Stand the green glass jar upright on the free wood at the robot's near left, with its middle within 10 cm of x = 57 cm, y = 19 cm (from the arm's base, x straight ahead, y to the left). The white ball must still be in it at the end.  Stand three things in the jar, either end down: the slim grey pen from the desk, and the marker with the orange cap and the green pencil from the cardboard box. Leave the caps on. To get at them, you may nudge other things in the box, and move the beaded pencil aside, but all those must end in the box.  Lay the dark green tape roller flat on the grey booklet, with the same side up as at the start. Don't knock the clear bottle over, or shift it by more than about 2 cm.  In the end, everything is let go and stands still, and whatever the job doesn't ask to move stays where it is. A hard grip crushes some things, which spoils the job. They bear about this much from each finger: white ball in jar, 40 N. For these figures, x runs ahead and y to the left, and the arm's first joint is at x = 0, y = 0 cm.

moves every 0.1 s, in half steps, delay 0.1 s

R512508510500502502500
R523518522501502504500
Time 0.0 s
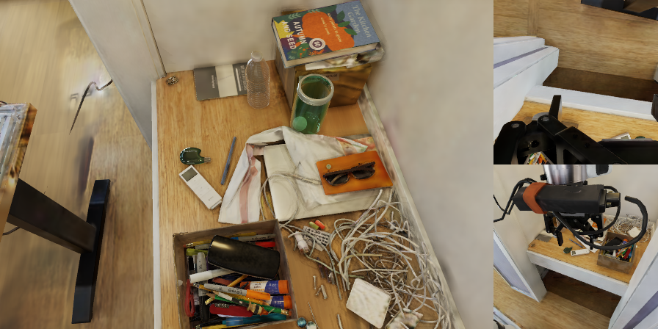C563 R395596286494599491472507596088e284528325

R556542552500506510500
R586560578501512516500
R612578597502514520492
R628588604501516522492
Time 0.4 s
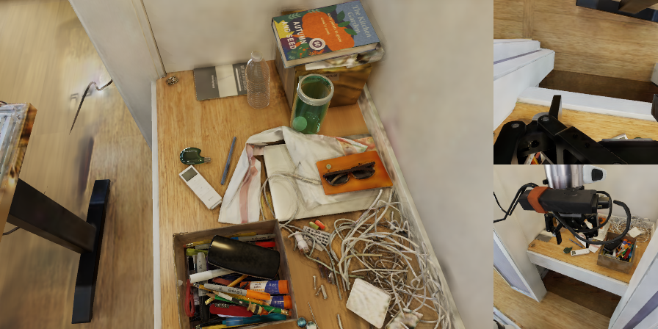C563 R402604296489599492474505596086e293525325

R636592602501516524491
R637594600501518524500
R637598596501518522495
R636600594500516520500
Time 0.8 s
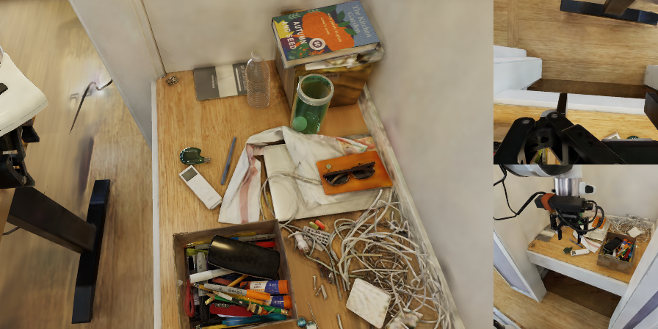C563 R418618312477597493479502598077e318523326

R634606592500516520500
R632608593500516518500
R630614591499514516500
R627618590497514517500
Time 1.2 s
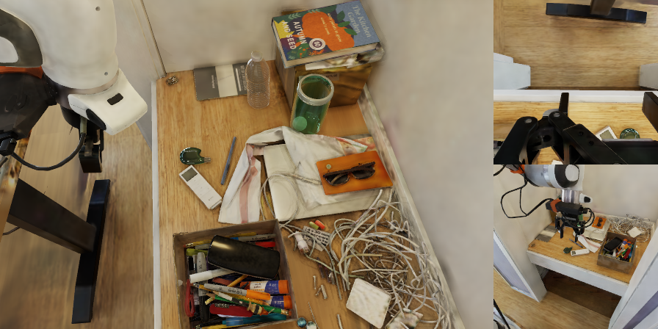C563 R432633324468595495484500599074e341526329

R623624591497512515500
R621626589499512515500
R618628588499512515500
R616628586499512515500
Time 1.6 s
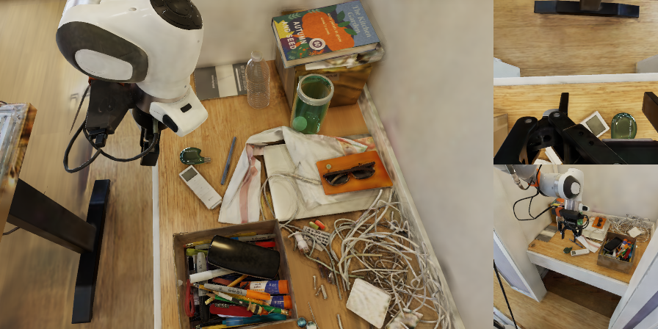C563 R449654338461592496489500599074e366541335

R612624585499512515500
R607622584499512516500
R590596569499510515500
R575572554498508511500
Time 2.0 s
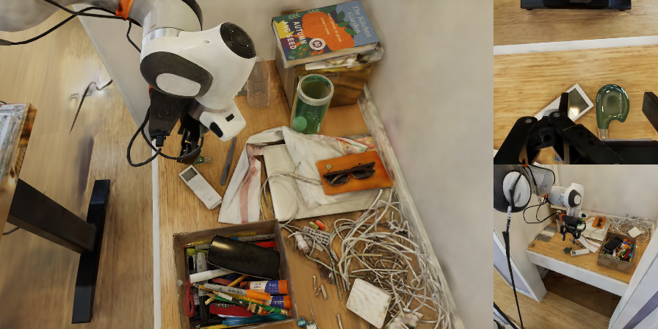C563 R462673350455589497492499600074e383560339

R552538534497508507500
R533510520499506504500
R519490512500506502500
R512484510500506502500
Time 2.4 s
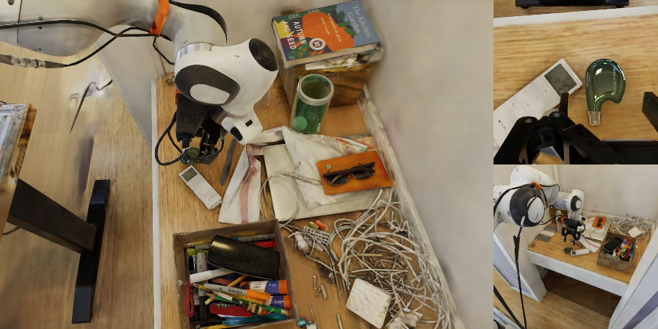C563 R468680353453588497493500600074e389572341

R506484509500506502500
R504486507501506504500
R501492506
hold
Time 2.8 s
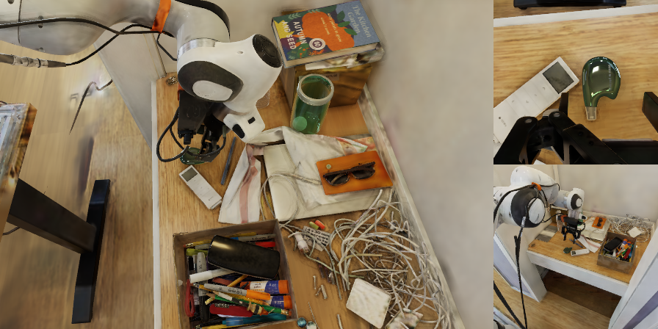C563 R469677354453588498495500600074e390574341

hold
R500504498
hold
hold
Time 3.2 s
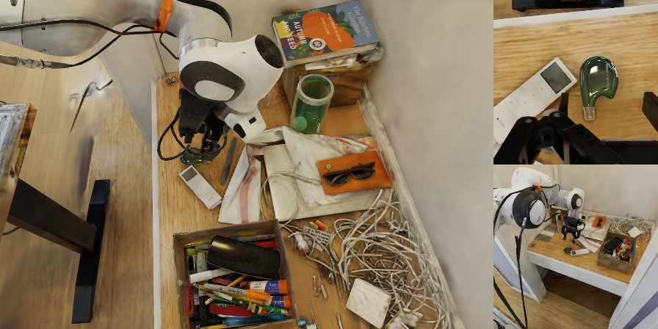C563 R469678354452588498496500600074e390575341

hold
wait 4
R496502499500516500500
R493504497500532500500
R488512492500562500500
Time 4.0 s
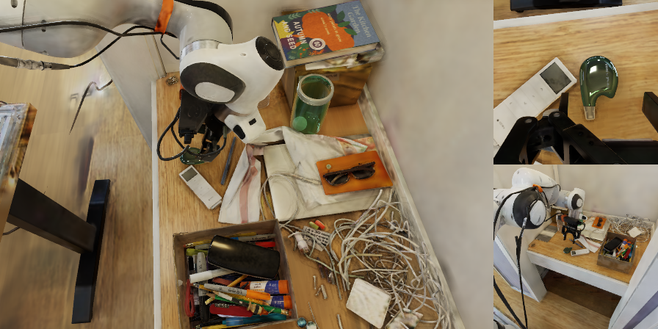C563 R469678354452588500500500600074e390575341

R483520485500584500500
R478524482500596498500
R474522481498600498500
R465526489498590498500
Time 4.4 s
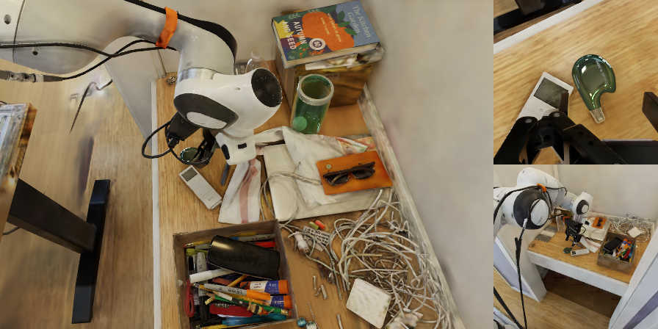C563 R469682353456587523545499589074e390571336

R459530498496580499500
R453538512496552499500
R453544518496530499500
R457542519495514497500
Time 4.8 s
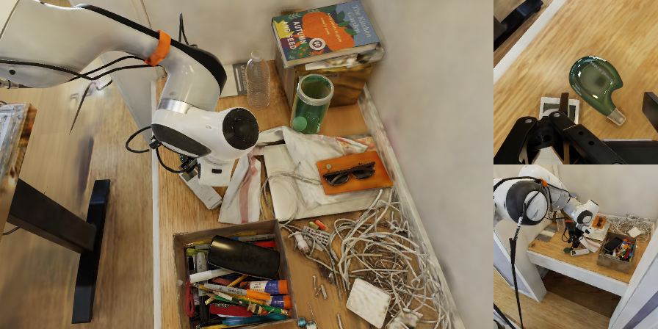C563 R466688353465587535570500571074e387566334

R465538520495508497500
R475526516495504497500
R482516512495502497500
R487508507497502495500
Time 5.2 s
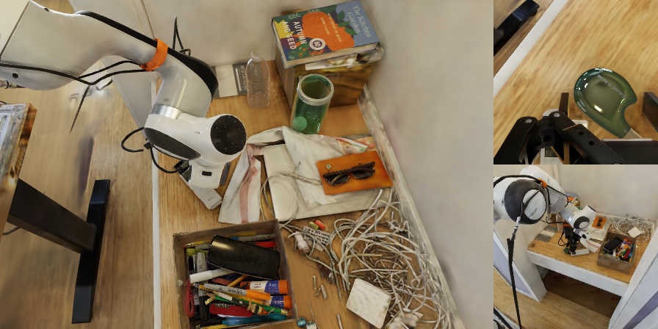C563 R462693355465587536572501569074e387566334

R491504504497502495500
R491502504
R491500504
R491500504497500496460
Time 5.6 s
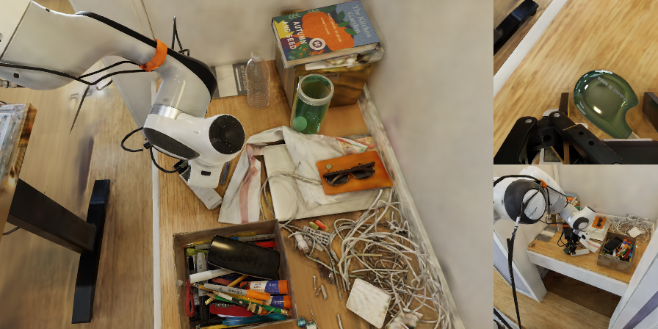C563 R462694355466587536572500569074e387565335

R491500504497500496460
R490498502497500496460
R490494500498500498460e490484502
R487498499498500498460
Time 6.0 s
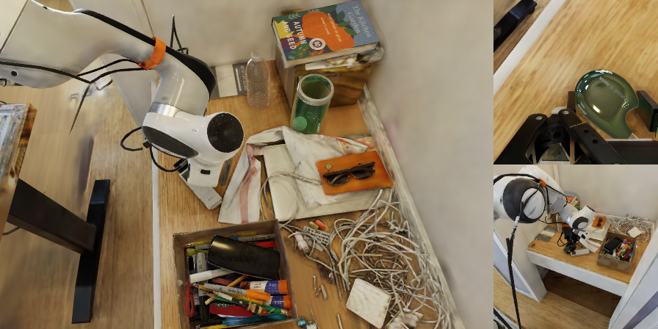C563 R462693356467587535573500569062e386565335

R489498498498500498460
R493498497
R494498499
R494500499
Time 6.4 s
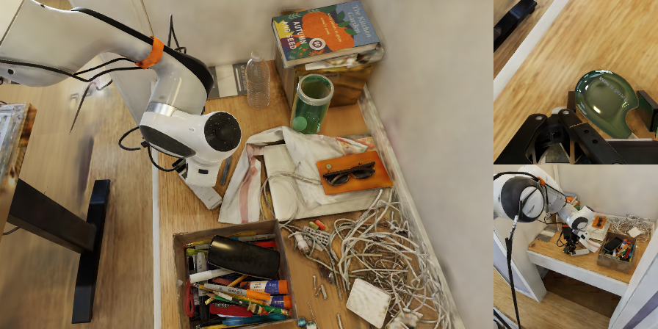C563 R462693356467588535573500569062e386564335

R494500499
R496500499
hold
hold
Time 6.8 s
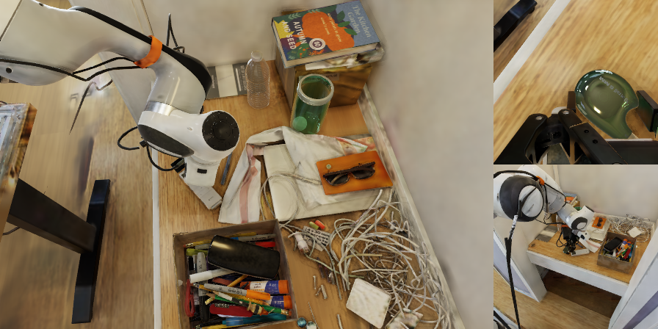C563 R461693356467588535573500569062e386563335

hold
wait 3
R501490504
R502478510
R505450532498504500490
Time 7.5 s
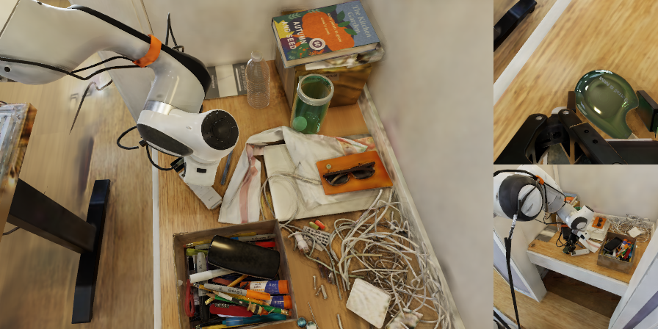C563 R461692356468588535573499569062e385562335

R505426552498508502490
R505430574500516502490
R504444589501522504490
R502462596503526505490
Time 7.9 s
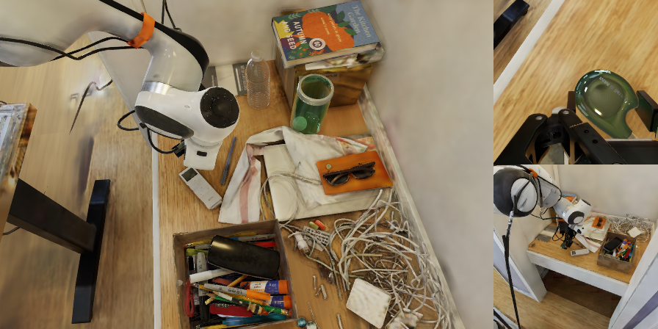C563 R464683365471589535577500564062e383559338

R500482569503522504490
R506496568502524502490
R513502573502528502490
R516502587504532501490
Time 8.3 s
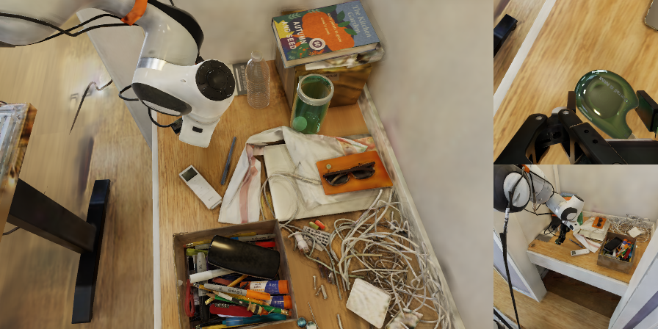C563 R464681376474589538584501555062e381557341

R515500570504524501490
R516502574502524502490
R519502580502528502490
R523504589502532502490
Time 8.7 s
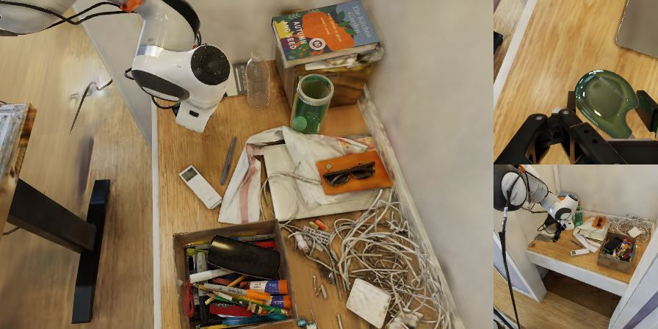C563 R466680388479589541590500544062e380557345

R518506574504524501490
R518508576504524501490
R523510579504526501490
R527512588502530502490
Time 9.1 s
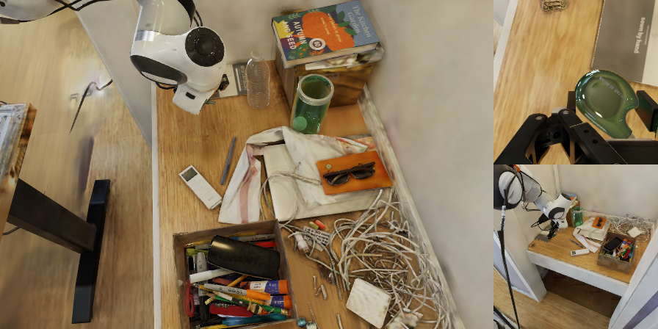C563 R468679399485589544594500533062e379557349

R523512573502524502490
R525514579502524502490
R531512577504524501490
R532512577504524501490
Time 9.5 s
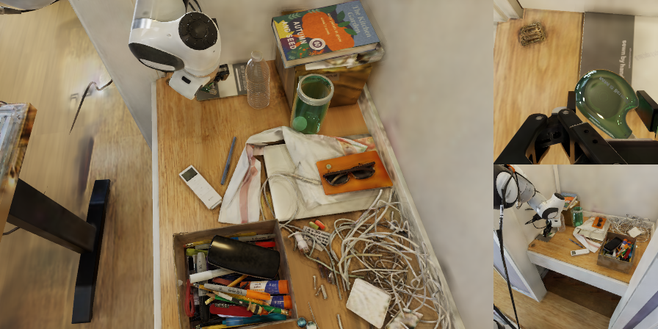C563 R469679410490589545598500522062e378558353

R533512571504522501490
R531514559504518501490
R528520547504514501490
R527524539504512501490
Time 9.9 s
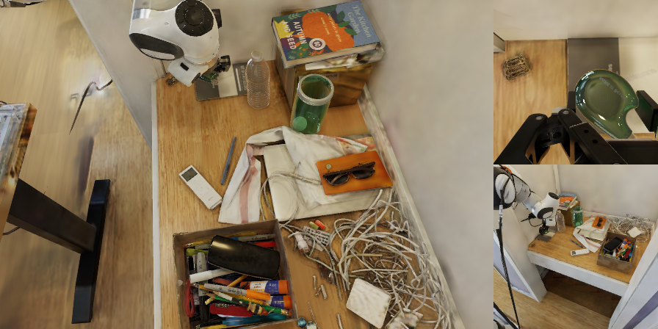C563 R470680419494589545599500513062e378559357

R525528532504510501490
R523528530504508501490
R523526530504506501490
R523524530504506501490
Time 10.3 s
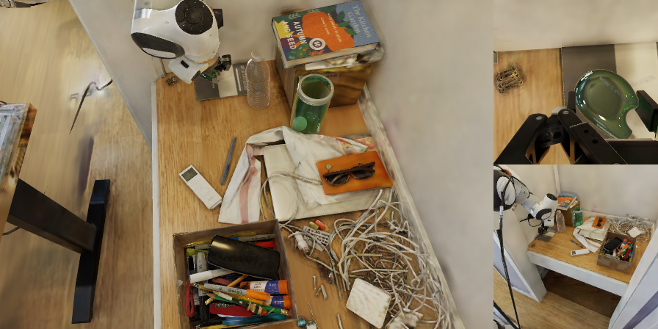C563 R471682421495589545599500510062e379561359

R523524530504506501490
R520520528506506501490
R519518523506504501490
R518514519504504501490
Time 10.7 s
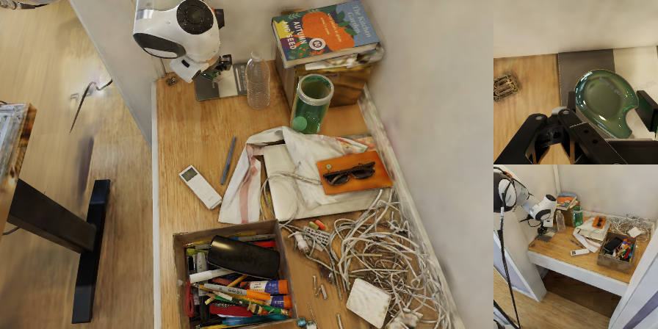C563 R471684423496589546600500509062e379563360

R519512514
R519510514
R517512515
R515512511
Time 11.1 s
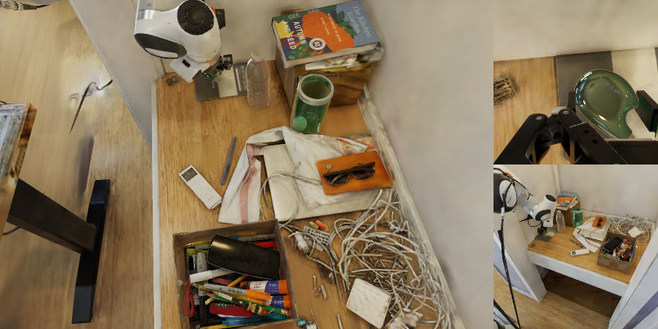C563 R472684424496589546600500508062e380564360

R510510508
R505506505
hold
R498496500
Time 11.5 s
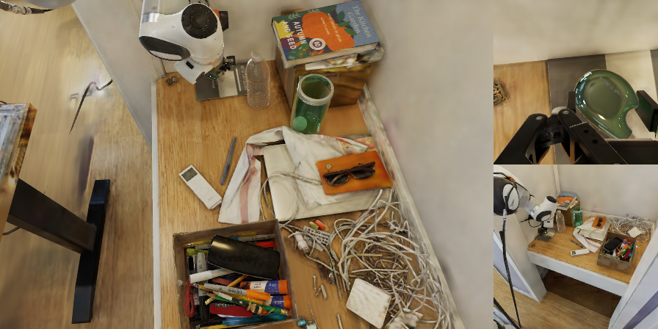C563 R474686426496588547600500507062e381566361

R497494496
R495494497
R495496495
R493496495
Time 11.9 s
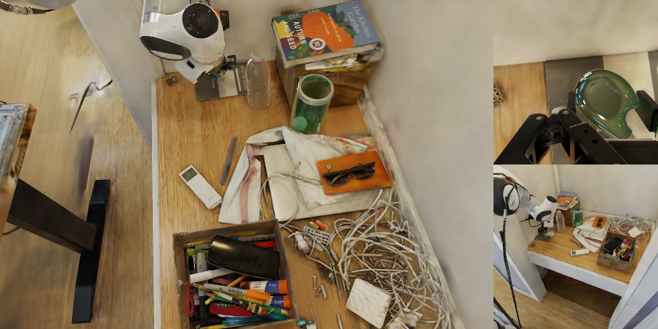C563 R474685426496588547600500507062e381566361

R493496497
R496496499
R496496499
R496496499
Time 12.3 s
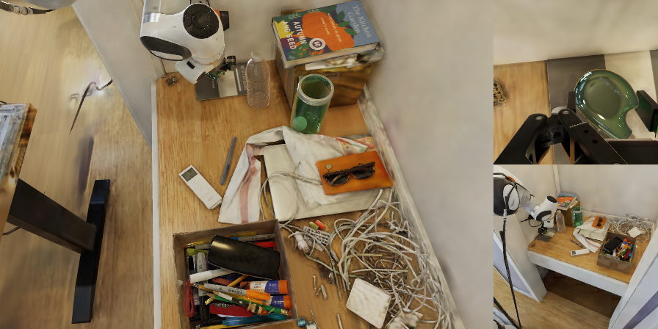C563 R474685426496588547600501507062e381566361

R498496498
R497496496
R497498496
R497500496
R496500499
R496502499
R496514499
R496524499
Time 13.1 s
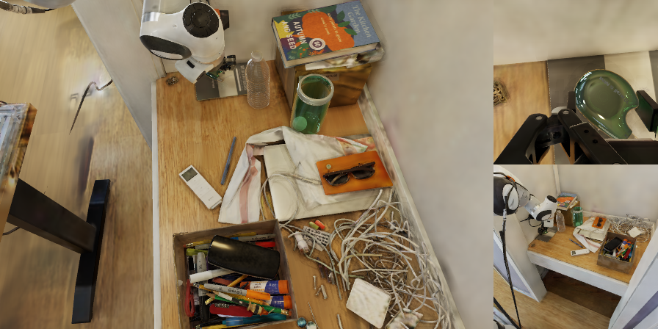C563 R474685425496588547600501507062e381566361

R498534500
R502540502
R507538503
R511534504
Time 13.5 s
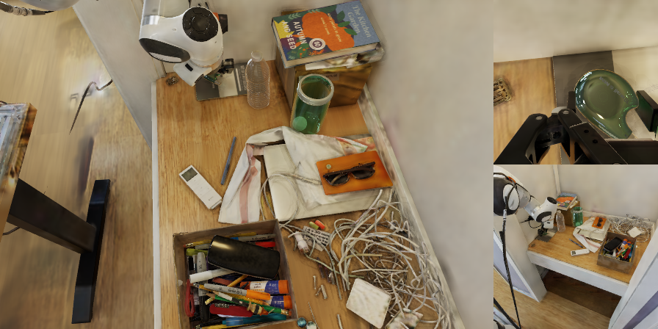C563 R472688424494588546600503507062e381567361

R515526505503500493490
R518518507503500493490
R520514508502498491490
R518514507502498491490
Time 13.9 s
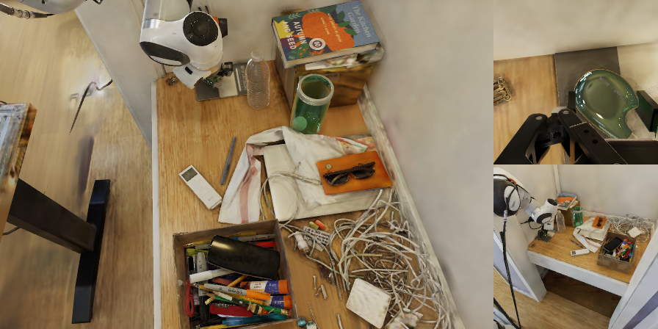C563 R471690424494588546600504506062e381568361

R518514507502498491490
R516514507503498493490
R511510506
R509506506
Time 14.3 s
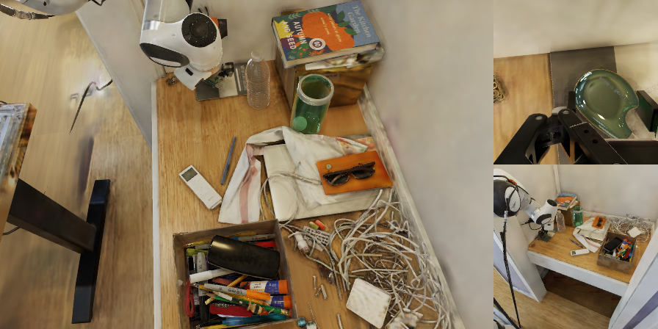C563 R472692425496588547600501507062e382568361

R509500504
R506498501
R504496499
hold
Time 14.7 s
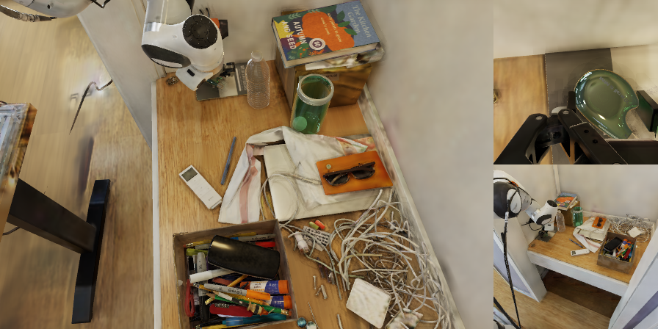C563 R474692425497588547600500507062e382569361

hold
hold
R496500501
R496500501
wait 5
R498500498498500502516
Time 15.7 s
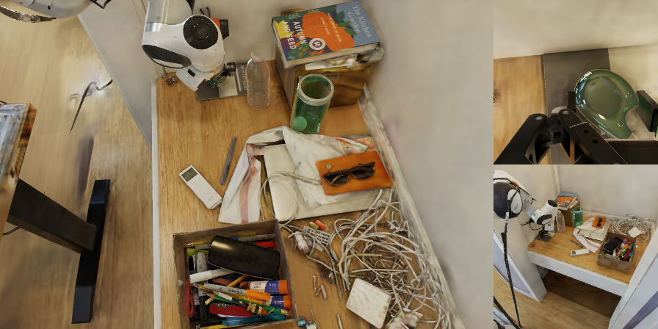C563 R474692425497588548600500507062e382570361

R498500498498500502516
R498500498498500502516
R500500498498500500510
hold
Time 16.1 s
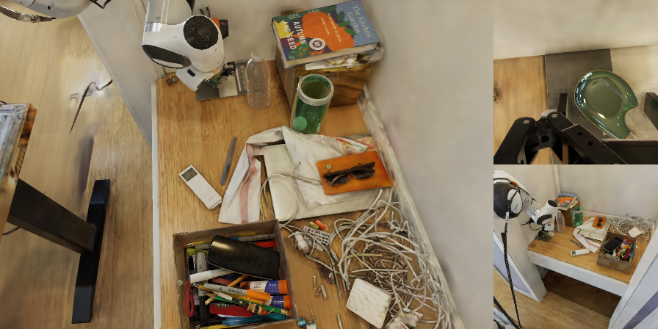C563 R473692425496588548600500508077e382570361

hold
hold
hold
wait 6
R501482494
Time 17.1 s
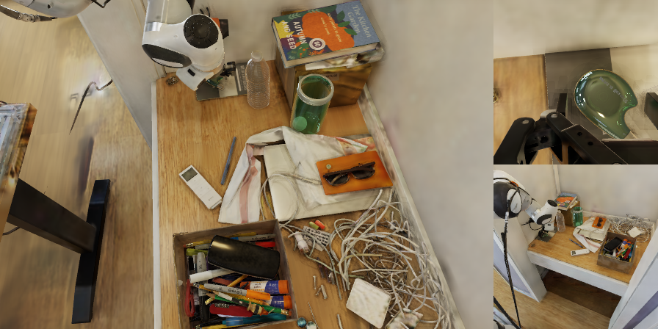C563 R473692425496588547600500508077e382569361

R502464489
R502422471499496496500
R502382453500490490500
R506360419494474473486
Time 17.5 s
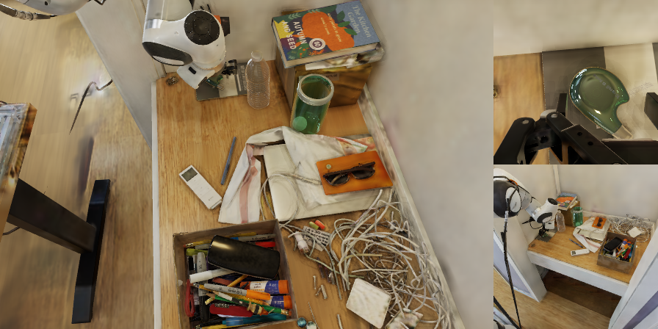C563 R476685423498589546600498509077e380565360

R502354391491458459486
R497362370485444448478
R499372357482436443488
R513386356474430436481
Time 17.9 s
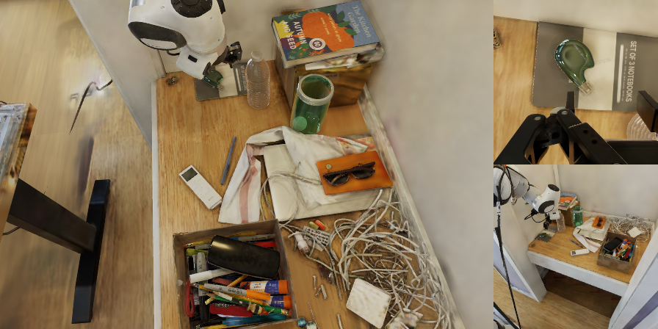C563 R482664408508591541592478532055e374553354

R526396362470426433489
R556414376461420433486
R581428387457418431494
R611452407452418437494
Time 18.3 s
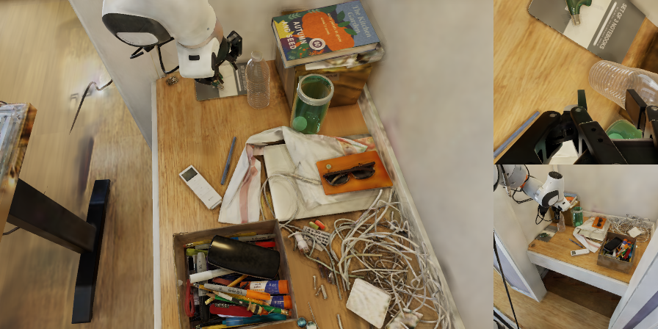C563 R491649388525592531563460567039e369545347

R635472423450420439500
R659488440447422444500
R678500452446426446500
R686510461445430450500
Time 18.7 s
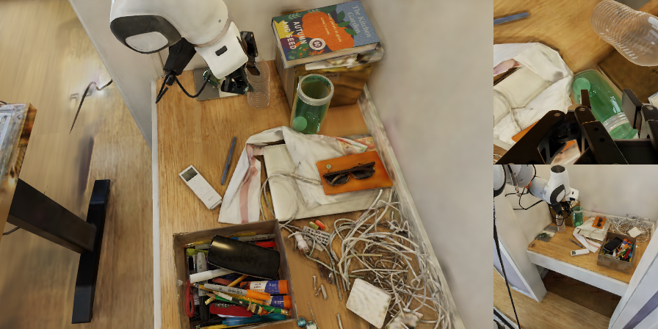C563 R507644377539590521527468591038e372548345

R689512465443432453500
R660512473453446463500
R630508479463458469500
R590504489477472478500
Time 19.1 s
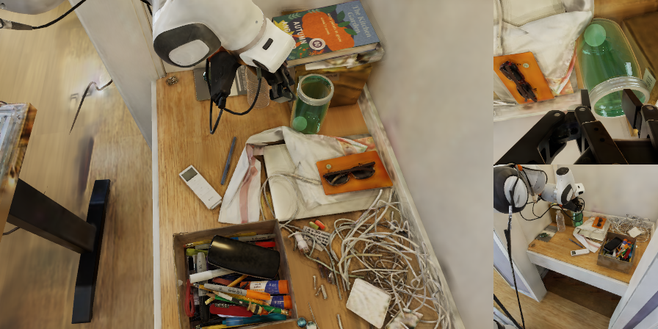C563 R530645371551585509492494599038e383562346

R558498496489482486500
R536496498496488491500
R524494499498492492500
R518496496499492494500
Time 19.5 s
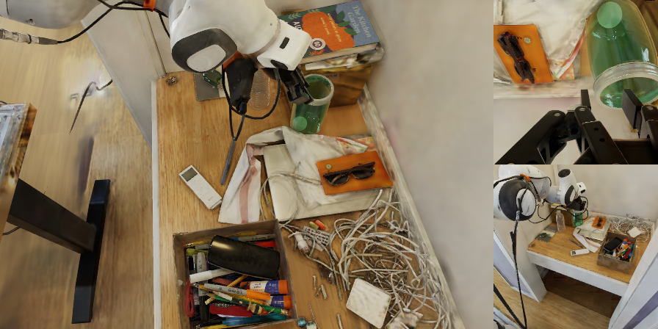C563 R536646371554583508487499599038e387569347

R514498497499492494500
R511500496499494496500
R508502498
R505500503
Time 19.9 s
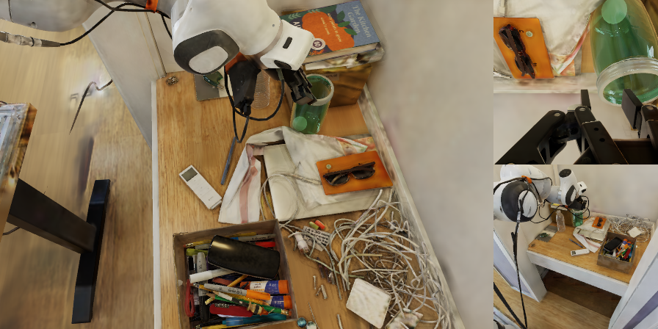C563 R537645369555583509484500599038e388570346

R503500505
R499498506
R499498504
hold
